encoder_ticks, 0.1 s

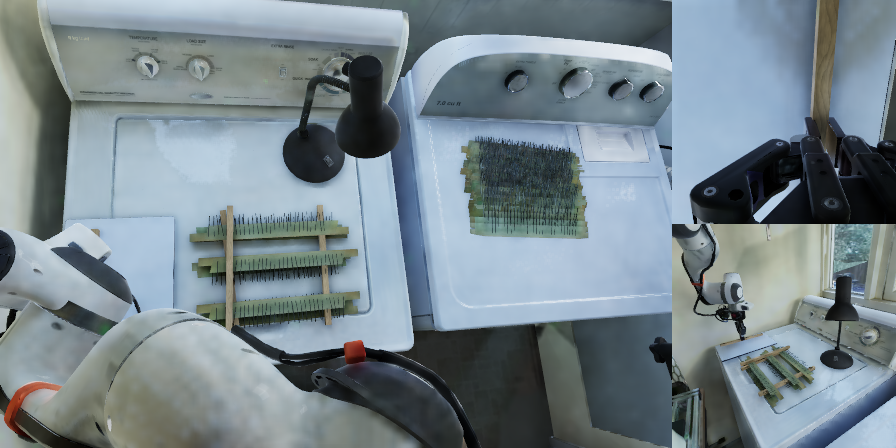R joints 35 27 20 -116 -13 140 56, 339 491 36, -3 0 -100, -12 99 0, 12. Camera 278 222 875, 26 -20 -95, 2 -98 21
2447,2353,2280,728,1902,3645,2689,12

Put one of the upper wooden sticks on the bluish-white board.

2467,2368,2262,738,1877,3659,2723,0
